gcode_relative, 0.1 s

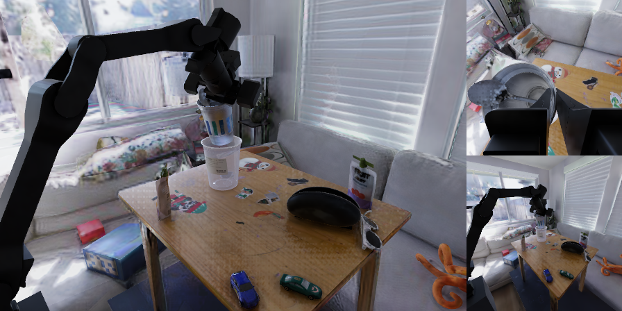R 563 80 255, 68 34 -65, 32 -93 -16, 4. Camera 52 -456 404, 64 67 -37, 71 -70 -3

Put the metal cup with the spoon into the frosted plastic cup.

G91 G1 X3.8 Y1.5 Z-17.0 A-0.4 B1.9 C-0.1 S4.2
